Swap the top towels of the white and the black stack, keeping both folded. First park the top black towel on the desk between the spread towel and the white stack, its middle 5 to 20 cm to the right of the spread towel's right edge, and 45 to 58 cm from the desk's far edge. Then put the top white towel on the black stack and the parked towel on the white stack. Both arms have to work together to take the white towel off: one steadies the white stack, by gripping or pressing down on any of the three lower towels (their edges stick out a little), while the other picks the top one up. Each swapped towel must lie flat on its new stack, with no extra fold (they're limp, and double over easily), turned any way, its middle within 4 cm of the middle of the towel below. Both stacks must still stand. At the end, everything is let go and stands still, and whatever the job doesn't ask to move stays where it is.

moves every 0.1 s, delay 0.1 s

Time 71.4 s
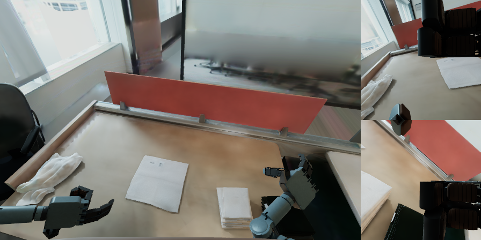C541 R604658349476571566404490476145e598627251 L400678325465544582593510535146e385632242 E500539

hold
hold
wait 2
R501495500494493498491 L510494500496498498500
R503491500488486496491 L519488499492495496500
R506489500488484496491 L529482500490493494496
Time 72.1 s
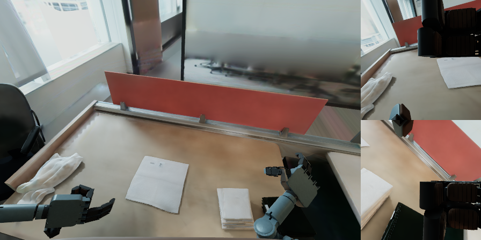C541 R605656349472578556406491467135e606626249 L403676325462551577592510538146e389632243 E500539

R506489500488484496492 L536478500487492493500
R507489499488484496490 L540475501486492493500
R506490500488484496492 L542474501485491492500
R506489500488485496490 L542473501486491492495
R506488500488485496491 L541473501486491492495
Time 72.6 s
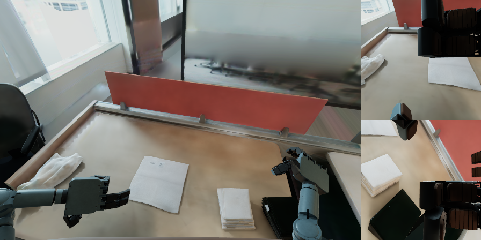C541 R606651349467591524420486442110e629618242 L425663324460577550585511551137e404631248 E500539

R506488500488484496489 L541474501485491492500
R506488500487483495492 L542474501485491492500
R506488501486483495489 L542474501485491492494
R506487502486483496490 L542474500485491492494
R505487501486481496488 L542473500486491492500
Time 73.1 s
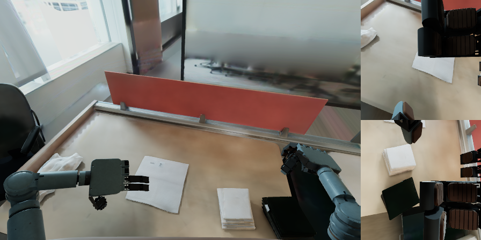C541 R609647348473595487441473424085e645604243 L447650323467593515577517562129e422625255 E500539

R506487501485480495490 L541474500485491492500
R507487502493484495493 L538476500486491492495
R505486503502487498495 L536477501488492493495
R505490500505487498494 L529482500490494494500e507495500
R507491500507487497495 L521487500493496495500e497502499
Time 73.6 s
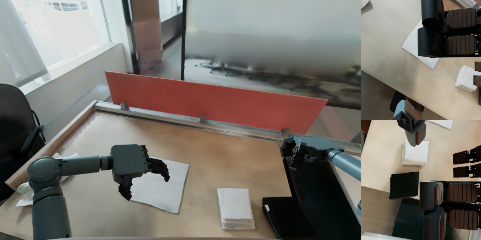C541 R610640349487595473466470411065e653593244 L468637323480597485569524568124e435617257 E500539

R506492500508485497492 L509496500497499499500
R506491500509483497494 L502499500
R506493499509483498493 Le489507499
R505493500510483498494 Le485509498
R502496501505491500500 L499501500
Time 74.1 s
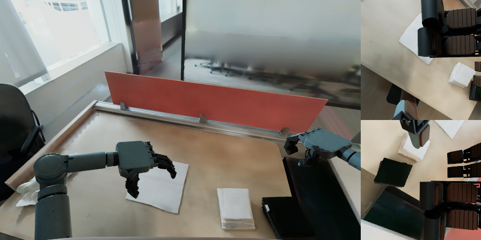C541 R614635349501599489497489401047e651599237 L470636322482597482568526568124e433619257 E500539

hold
hold
hold
hold
hold
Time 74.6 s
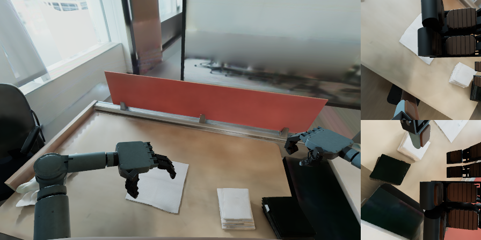C541 R613635349500599489498489401047e650602237 L470636322481597482568526568124e432620257 E500539

hold
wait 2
R500507499e500508499 L500508500e500508499
R500514500e500515499 L500515500e500515499
R500518500e500518500 L499518500e500518499
R500518500e500518500 L499517500e500518499
